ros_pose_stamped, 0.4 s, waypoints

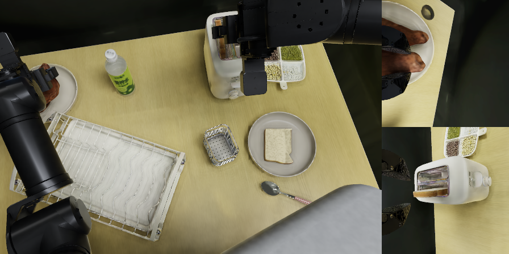R 605 -105 283, 57 -2 -82, 5 100 0, 43. L 671 432 123, 65 13 -75, 20 -98 1, 31. Camera 171 73 884, 32 -6 -95, -18 -98 0
right_pose: {position: {x: 0.6050, y: -0.1049, z: 0.2832}, orientation: {x: 0.023, y: 0.953, z: -0.005, w: 0.301}}
right_gripper: {position: 0.0425}
left_pose: {position: {x: 0.6710, y: 0.4325, z: 0.1232}, orientation: {x: -0.929, y: -0.099, z: -0.354, w: 0.030}}
left_gripper: {position: 0.0307}

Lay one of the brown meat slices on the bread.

right_gripper: {position: 0.0445}
left_pose: {position: {x: 0.5740, y: 0.3433, z: 0.2010}, orientation: {x: -0.917, y: 0.071, z: -0.392, w: -0.033}}
left_gripper: {position: 0.0000}
